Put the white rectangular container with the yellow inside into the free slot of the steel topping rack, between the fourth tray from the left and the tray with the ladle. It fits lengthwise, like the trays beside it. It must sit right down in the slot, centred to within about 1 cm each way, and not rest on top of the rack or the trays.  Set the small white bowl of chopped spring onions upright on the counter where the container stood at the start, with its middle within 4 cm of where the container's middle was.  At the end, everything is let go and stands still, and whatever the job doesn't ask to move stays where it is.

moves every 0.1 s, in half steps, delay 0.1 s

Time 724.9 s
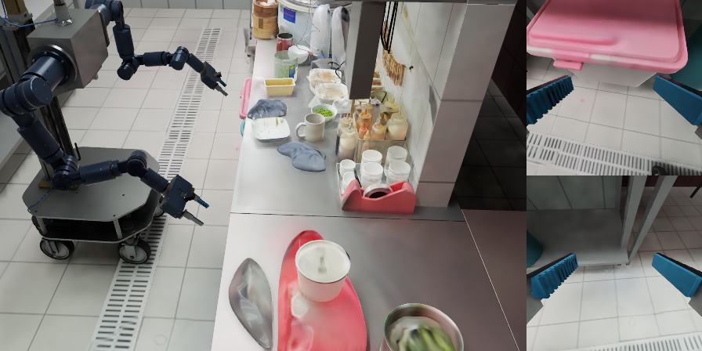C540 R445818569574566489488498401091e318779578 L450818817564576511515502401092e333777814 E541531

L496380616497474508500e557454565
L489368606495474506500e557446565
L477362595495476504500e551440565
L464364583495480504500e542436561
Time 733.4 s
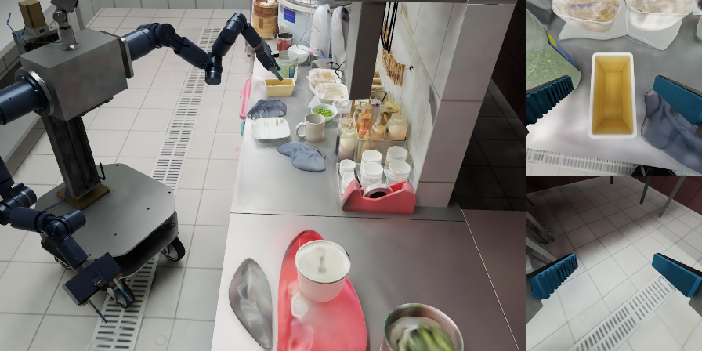C540 R388818463559566453440498420091e283779534 L520757734556582505507501400092e443748753 E541531

L500506500
hold
hold
L500510500
L500522498
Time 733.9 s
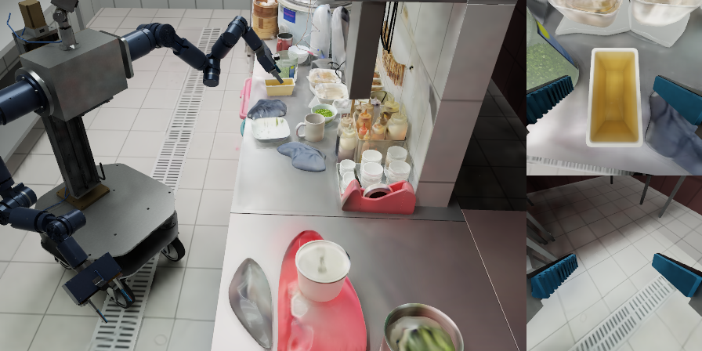C540 R388818463559566453440498420091e283779534 L521760735556583505508501400092e441751753 E541531

L500524498
L500522498
L500518498500502500494
L500516500500502500494
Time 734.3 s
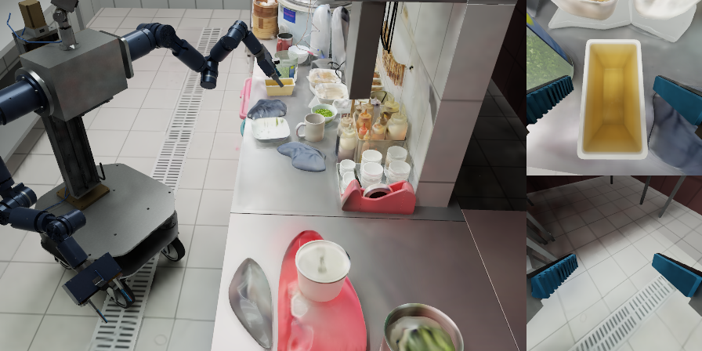C540 R388818463559566453440498420091e283779534 L521765734556583505507500400090e439753753 E541531

L500510500500500500473
L500502500500500500475
L500500500500500500490
L500500500500500500490
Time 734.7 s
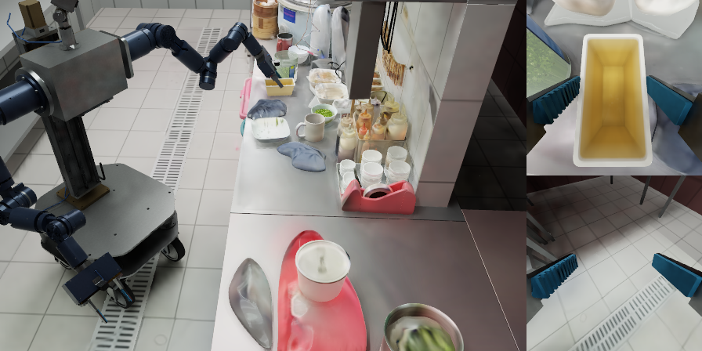C540 R388818463559566453440498420091e283779534 L521766734556582504507500400072e438754753 E541531

L500498500500500500490
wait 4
L500488500
L500478500
L500464500
L500454500
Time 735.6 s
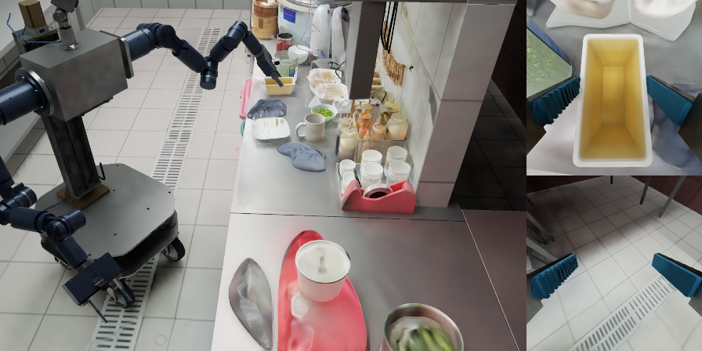C540 R388818463559566453440498420091e283779534 L521764734556583504507500400072e439752753 E541531

L500430500
L500408498
L500396496500510500490
L499390494500518500490
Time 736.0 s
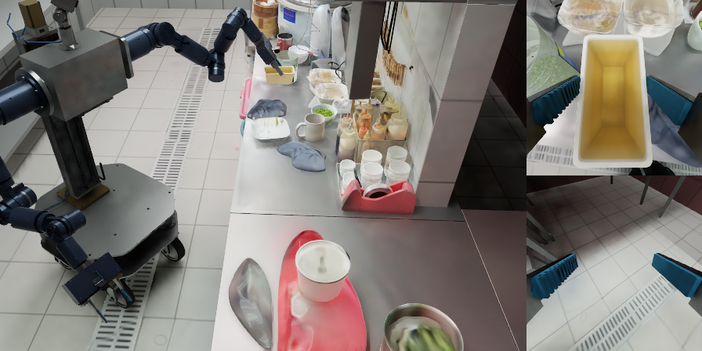C540 R388818463559566453440498420091e283779534 L520748733556583503505500400072e447742753 E541531

L497414494500516500490
L499432492498514498490e511434529
L498464496500508500490e501460526
L500488502
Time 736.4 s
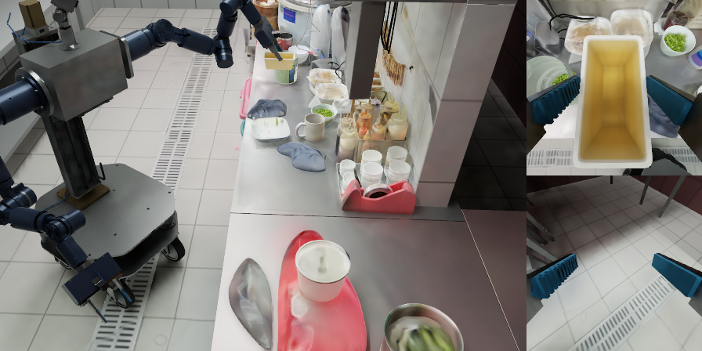C540 R388818463559566453440498420091e283779534 L520731732556583497494500400072e453728757 E541531

hold
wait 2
B506501500
B511502500
B516503500
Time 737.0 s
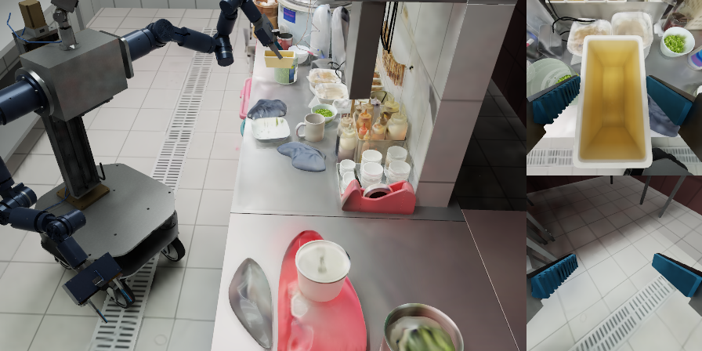C540 R388818463559566453440498420091e283779533 L520730732556583497494501400072e454727757 E541531

B519503500
B520503500
B520503500
B520503500
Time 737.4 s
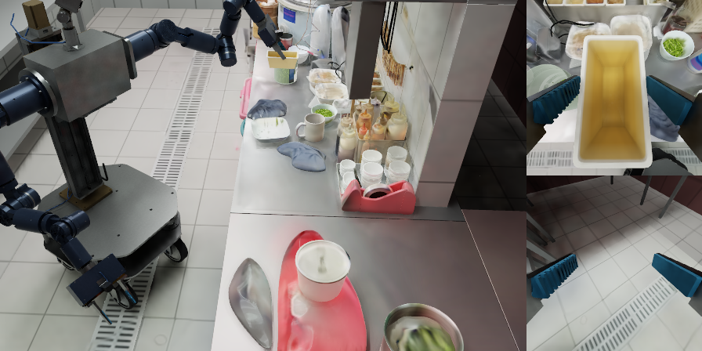C540 R392818461559566453440498420091e287779532 L524730731556583497494501400072e458727756 E541531

B520503500
B520503500
B520503500
B520503500
